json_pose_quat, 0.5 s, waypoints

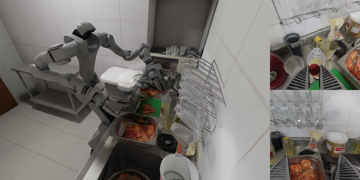R 358 -249 306, 93 3 -36, 3 -100 1, 119. L 556 130 265, 60 -37 -71, -51 -86 1, 26. Camera 656 -802 878, -28 77 -56, 94 34 0
{"right": {"position": [0.358, -0.249, 0.306], "rotation": [0.005, -0.826, -0.017, -0.564], "gripper": 0.119}, "left": {"position": [0.556, 0.130, 0.265], "rotation": [0.106, 0.893, -0.242, 0.364], "gripper": 0.026}}

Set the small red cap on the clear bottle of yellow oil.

{"left": {"position": [0.565, 0.118, 0.291], "rotation": [0.103, 0.890, -0.248, 0.370], "gripper": 0.021}}
